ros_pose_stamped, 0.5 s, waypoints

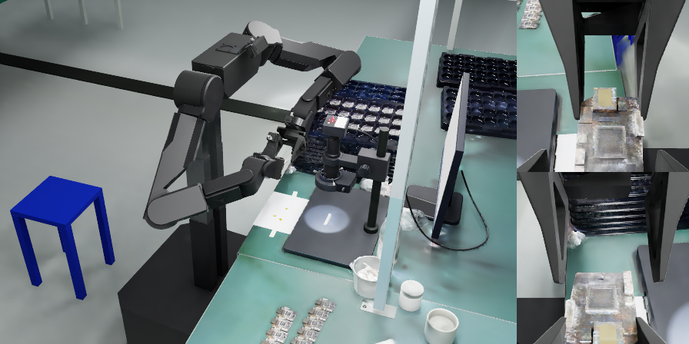R 317 -74 213, 1 89 -46, 100 -1 0, 37. L 322 -28 217, 1 -89 -47, -100 0 -1, 58. Base. Camera 968 -1564 1295, -36 74 -56, 90 43 0
right_pose: {position: {x: 0.3173, y: -0.0738, z: 0.2134}, orientation: {x: -0.607, y: -0.600, z: -0.370, w: 0.367}}
right_gripper: {position: 0.0365}
left_pose: {position: {x: 0.3219, y: -0.0275, z: 0.2172}, orientation: {x: 0.605, y: -0.605, z: 0.369, w: 0.362}}
left_gripper: {position: 0.0585}
base: {forward: 0.0000, left: 0.0000, turn_left: 0.000}

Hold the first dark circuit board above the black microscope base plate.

right_pose: {position: {x: 0.3175, y: -0.0738, z: 0.2135}, orientation: {x: -0.607, y: -0.600, z: -0.370, w: 0.367}}
right_gripper: {position: 0.0000}
left_pose: {position: {x: 0.3217, y: -0.0330, z: 0.2085}, orientation: {x: 0.605, y: -0.605, z: 0.369, w: 0.363}}
left_gripper: {position: 0.0192}
